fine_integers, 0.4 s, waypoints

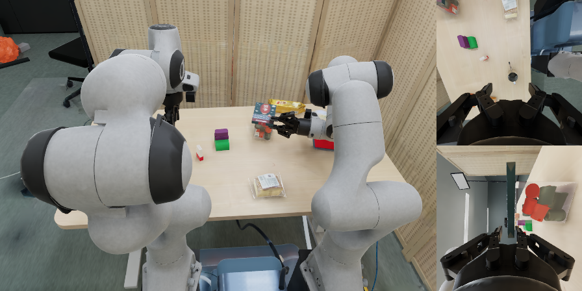R 597 -139 128, 23 97 0, -1 0 -100, 32. L 334 250 318, 1 1 -100, -100 3 -1, 85. Camera -421 106 927, 74 0 -68, 0 -100 0
59723,-13923,12822,-15630,1893,-1813,3181,33364,24968,31785,-21757,22482,48,8497

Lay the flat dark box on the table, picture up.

59888,-13770,12627,-15640,1862,-1844,2,33361,24969,31783,-21758,22482,49,8498
